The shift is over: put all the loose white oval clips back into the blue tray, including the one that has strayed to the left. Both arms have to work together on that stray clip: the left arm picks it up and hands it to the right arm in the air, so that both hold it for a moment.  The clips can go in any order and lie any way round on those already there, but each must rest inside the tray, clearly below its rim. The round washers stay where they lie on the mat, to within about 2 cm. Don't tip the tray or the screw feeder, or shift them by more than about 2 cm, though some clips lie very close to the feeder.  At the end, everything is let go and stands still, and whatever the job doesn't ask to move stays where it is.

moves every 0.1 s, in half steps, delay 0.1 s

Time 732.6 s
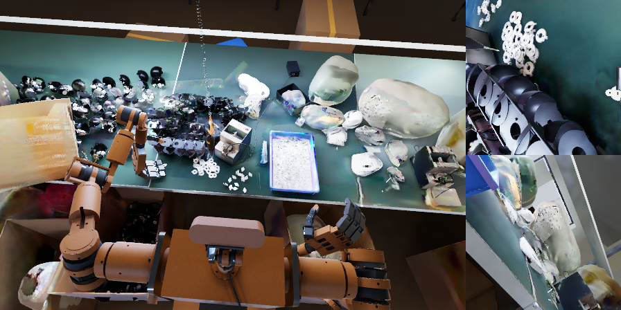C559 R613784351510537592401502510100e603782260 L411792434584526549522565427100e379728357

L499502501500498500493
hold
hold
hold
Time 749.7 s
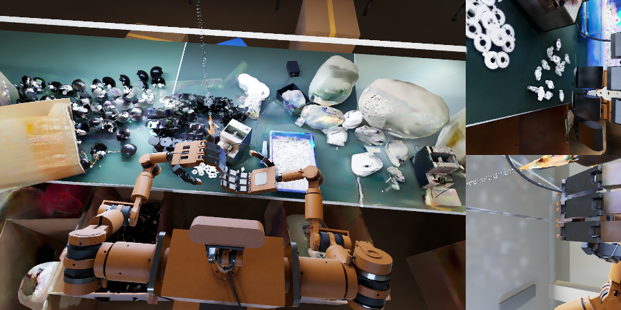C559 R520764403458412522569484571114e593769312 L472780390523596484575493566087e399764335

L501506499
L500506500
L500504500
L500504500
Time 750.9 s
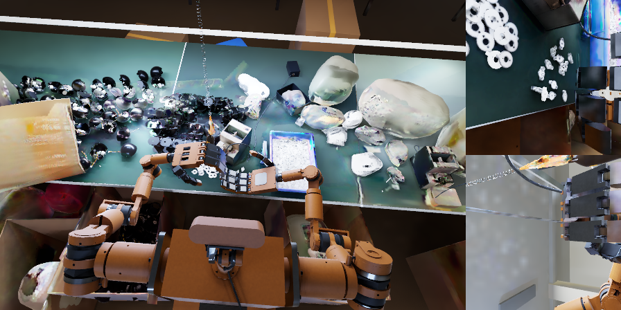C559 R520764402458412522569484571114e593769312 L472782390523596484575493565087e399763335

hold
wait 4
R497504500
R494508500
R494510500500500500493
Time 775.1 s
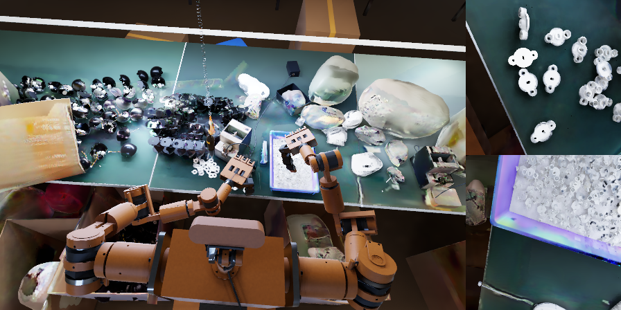C559 R586776407531574441423483439114e617758325 L522809390499595468466530589111e411761334

L503502480499492501500
L503502480499490499500
L504502473499486499500
L504502470500486500500
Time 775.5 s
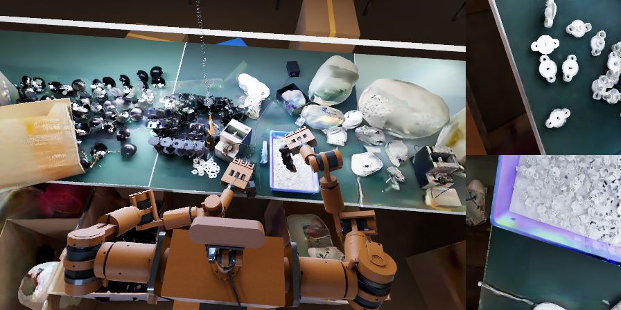C559 R586776407531574441423483439114e617758325 L523808385503594467458531585111e416764328

L504500482500492500500
L507500482500490500500
L510502476500484500500
L510502473499482501500
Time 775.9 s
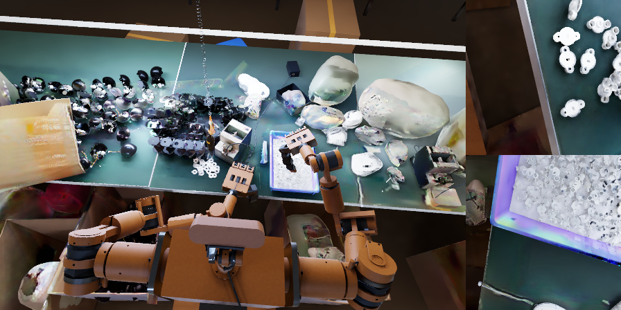C559 R586776407531574441423483439114e617758325 L524809381506594468451531582111e421765324

L507500482500488500500
L510500482500488500500
L511502477500482500500
L513502473500480500500
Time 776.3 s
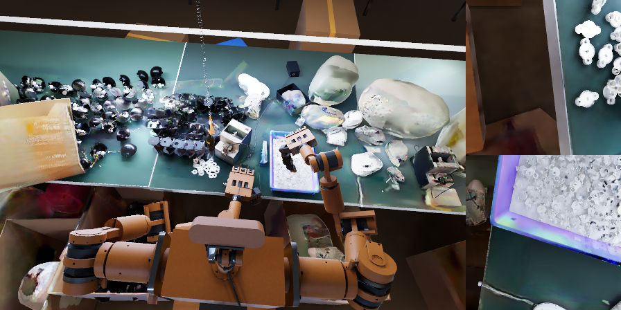C559 R586776407531574441423483439114e617758325 L527809377509594469442531576111e429765318

L511498483500488500500
L506494503
L501494518
L503494520
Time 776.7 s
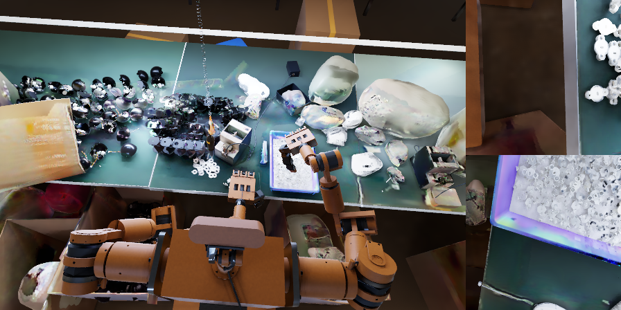C559 R586776407531574441423483439114e617758325 L528809374511594469437531571111e435764314

L503494517
L501486513
L500476508
L500474506
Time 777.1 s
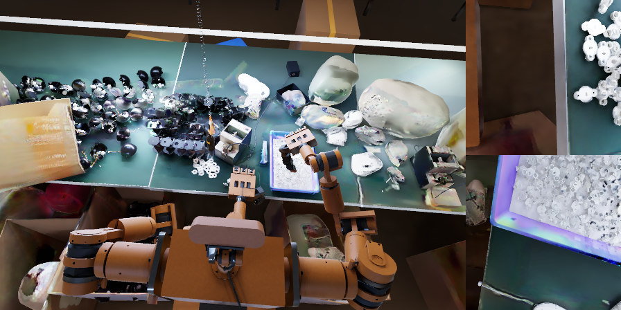C559 R586776407531574441423483439114e617758325 L529807377511594468437531571111e436763315

L500474506
L501472507
L501474507
L500488503
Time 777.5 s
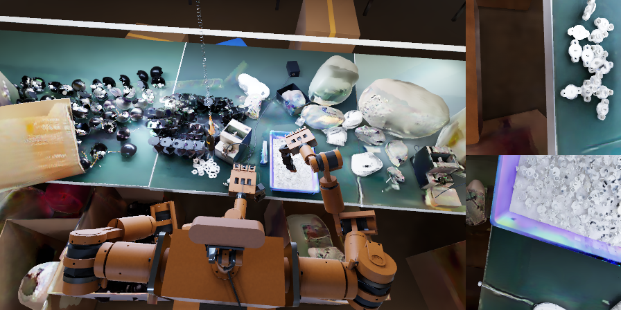C559 R586776407531574441423483439114e617758325 L529801378511594468437531571111e436762317

hold
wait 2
L501498501e499500501
L507496501500500494500e499504496
L513494501500498486500e497508489
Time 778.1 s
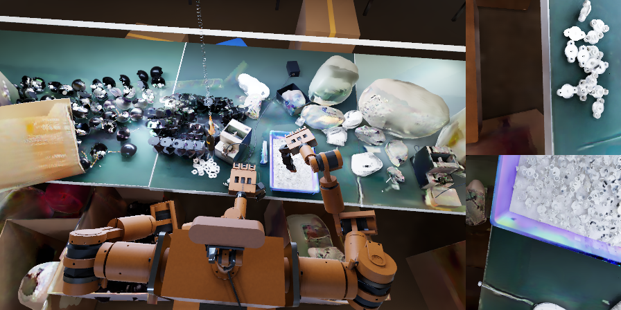C559 R586776407531574441423483439114e617758325 L529800379512594469437531571111e436762317

L514492503500496480500e496510484
L518488504499494476500e499512479
L523484506500492472500e500512475
L521482507501492467500e499514470
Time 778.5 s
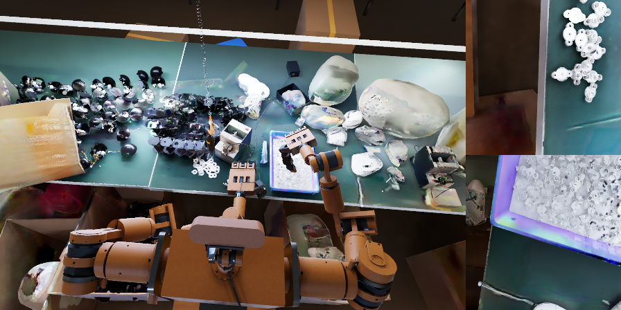C559 R586776407531574441423483439114e617758325 L533797380528591469441542569111e435764314

L520478508500492463500e496516465
L517476511500490460500e497516460
L510474513500488460500e497516458
L504472513501488459500e497516455
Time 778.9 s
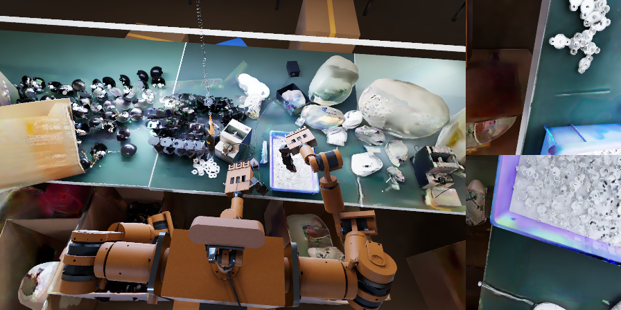C559 R586776407531574441423483439114e617758325 L537791382556578472451558565111e435767306

L500470514503488458500e494516452
L492472514501488459500e496514451
L483474514503490460500e494512446
L477476511503490460500e494512446
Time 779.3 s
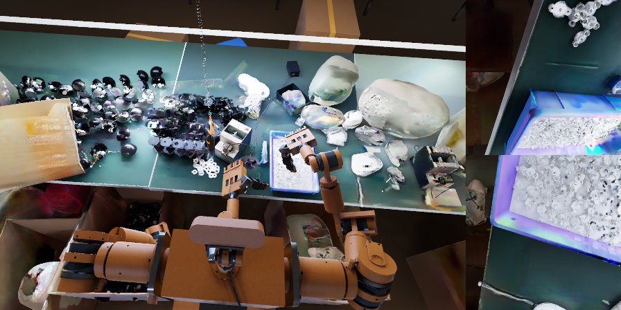C559 R586776407531574441423483439114e617758325 L536783386583552480469572562111e434771295

L472480509503490460500e494508446
L466484506503490463500e494506446
L460488503503492466500e494504446
L459492499503492469500e494502446
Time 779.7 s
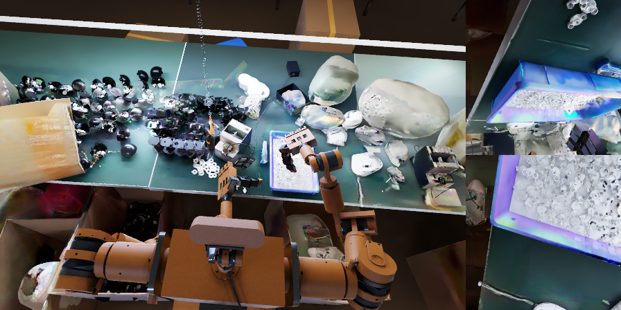C559 R586776407531574441423483439114e617758325 L530779387595528487485577562111e433772285

L458498494503494472500e496500451
L459500493501496473500e494498452
L459504490501496476500e497496455
L462506487501496479500e497496458
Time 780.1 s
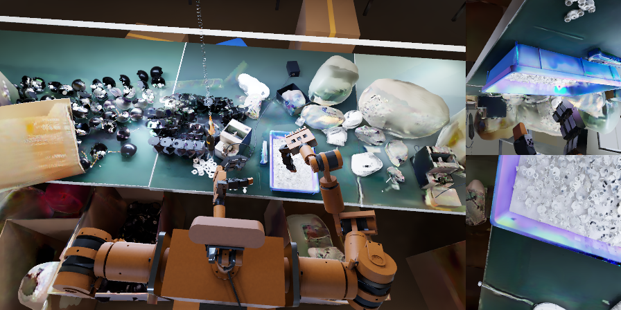C559 R586776407531574441423483439114e617758325 L521778387599506492501578563111e432772274

L463508486500498480500e496496462
L466508486500498483500e496496465
L472508486499498487500e497494469
L476508487499500490500e497496475
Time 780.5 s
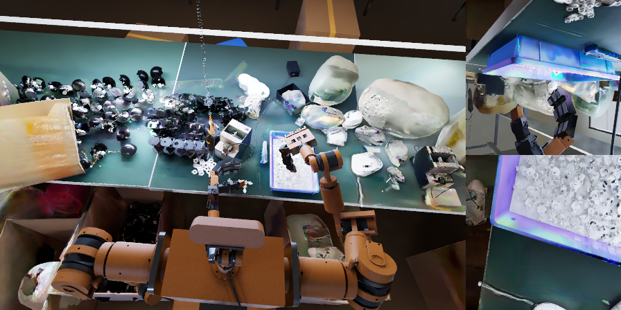C559 R586776407531574441423483439114e617758325 L514779384599491494511577563111e431771266

L482508490500500492500e497496480
L487508493500500494500e500496486
L493504496e500498492
Le500500497
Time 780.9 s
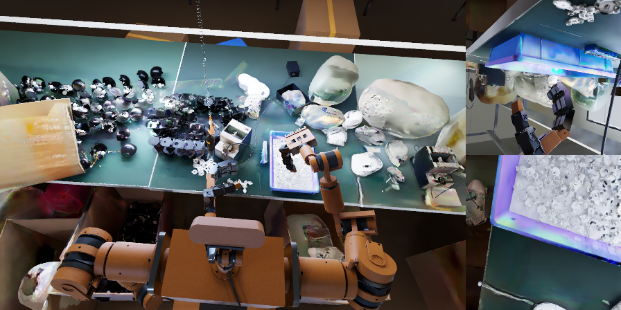C559 R586776407531574441423483439114e617758324 L510780382599485494515576563111e431771262

hold
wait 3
R492498494500502506500e497502500
R470490482494508520500e486502500
R442482465487518538500e469502506
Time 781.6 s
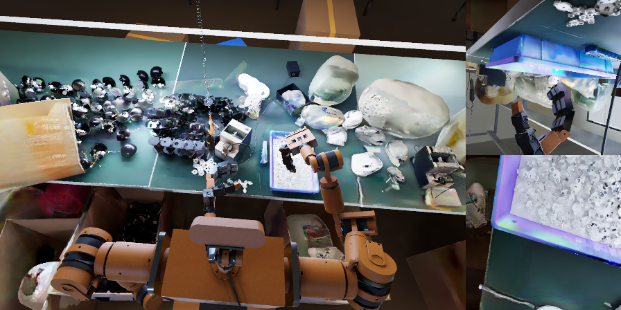C559 R583775405524575438422477442114e614758325 L510780382599485494515576563111e431771262

R416470448482524555500e456504504
R401456435475530565500e445504504
R395440429469534571500e436502504
R397428428463534574500e435500503
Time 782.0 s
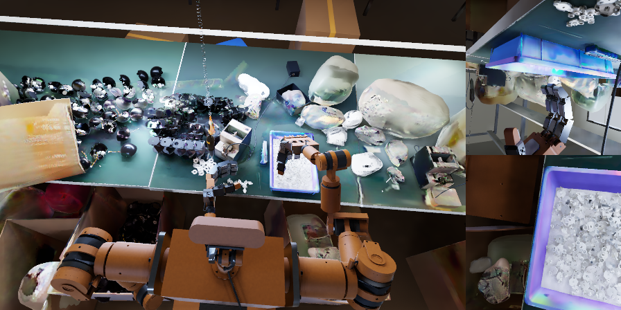C559 R566767394481566427430439463114e606759325 L510780382599485494515576563111e431771262

R407420429461534574500e438498500
R424416435458532568500e441498497
R442420445458526559500e445496499
R459430456463522551500e453496496
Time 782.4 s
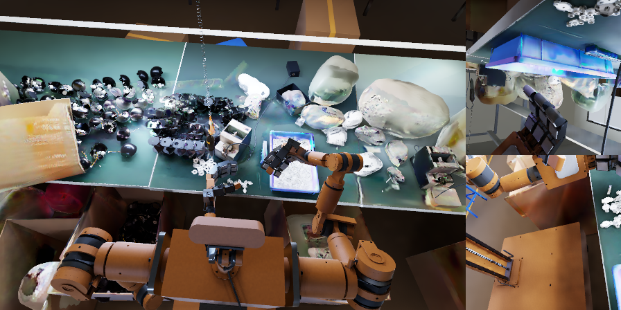C559 R547750380437520425469405502114e594759325 L510780382599485494515576563111e431771262

R473448468472516537500e466498494
R487470482483508520500e480498497
R496490493494502508500e493500499
hold
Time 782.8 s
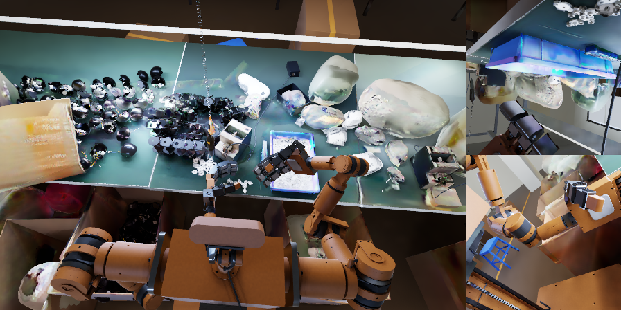C559 R542741374428490431493403521114e587758325 L510780382599485494515576563111e431771262

hold
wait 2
R497500500497502500500e500500500
R490502501496504501500e499500499
R479506504492504503500e496504496
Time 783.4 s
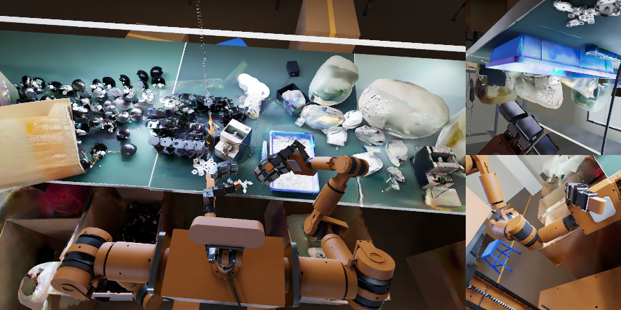C559 R542740374428489432494403522114e587758324 L510780382599485494515576563111e431771262

R467510504486508503500e494504494
R458514506483510503500e492508492
R449518506480512506500e489508489
R443524506477516506500e489512486
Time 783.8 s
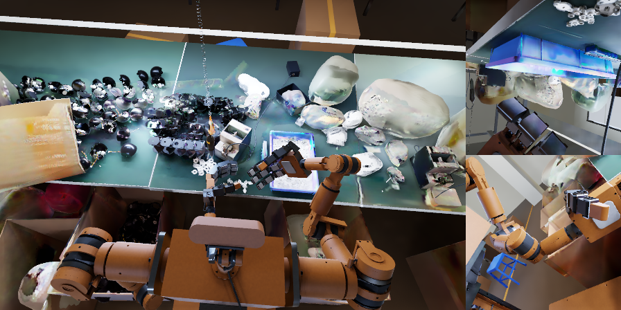C559 R534742376423480439499405532114e585759323 L510780382599485494515576563111e431771262

R441530506476518504500e489512486
R438536506475518503500e487510487
R435540506472520503500e486510486
R435546503470522501500e486510486
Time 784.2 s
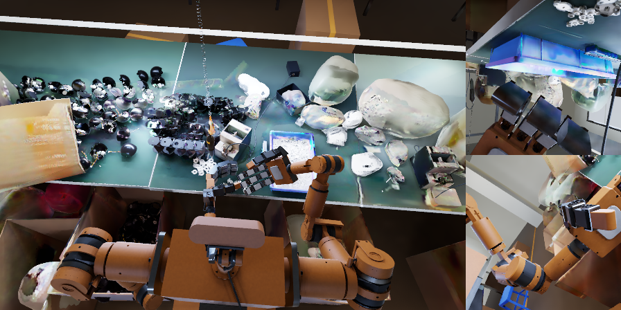C559 R521749378417467456508413549114e583762320 L510780382599485494515576563111e431771262

R436552502470522499500e487512484
R438558500472524497500e486512483
R442562499473526496500e487512482
R448564496476524496500e489512480
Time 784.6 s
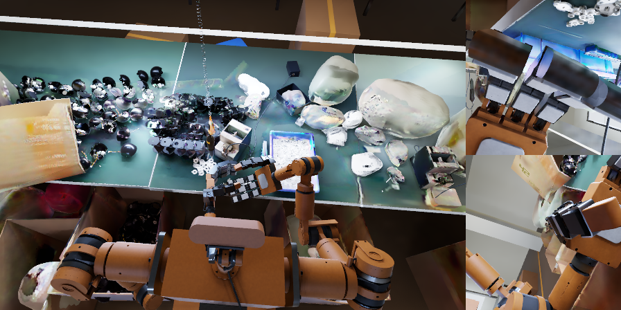C559 R508760379410460480519426564114e580764316 L510780382599485494515576563111e431771262

R453566493477524494500e490512482
R460566492479524493500e489510483
R466562489482522493500e490508484
R472558489483522492500e491508486
